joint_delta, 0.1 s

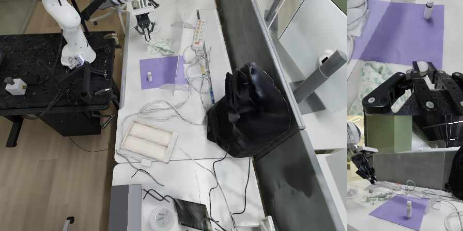R joints 40 6 -17 -146 -52 135 -35, 424 59 155, 17 -56 -81, -98 -20 -7, 22. Camera 522 -1002 1092, 3 46 -89, 100 -6 1

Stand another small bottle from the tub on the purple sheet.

R488525465471349429571478
